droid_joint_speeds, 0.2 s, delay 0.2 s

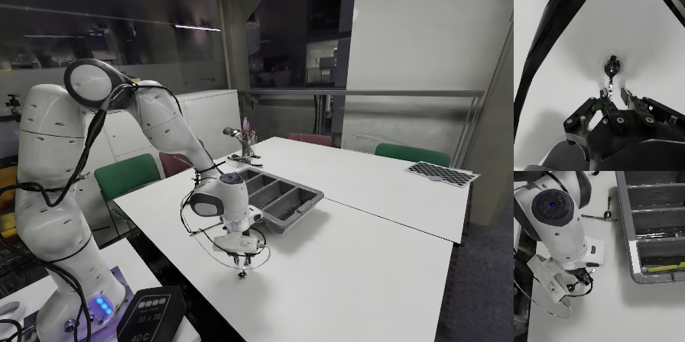R joints 1 22 -23 -143 34 162 -89, 402 -210 22, 1 1 -100, -60 80 0, 35. Camera 51 -684 650, 63 65 -42, 69 -72 -7

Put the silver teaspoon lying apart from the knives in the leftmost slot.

[-0.02, 0.01, 0.02, 0.01, 0.00, 0.01, 0.00, 0.59]
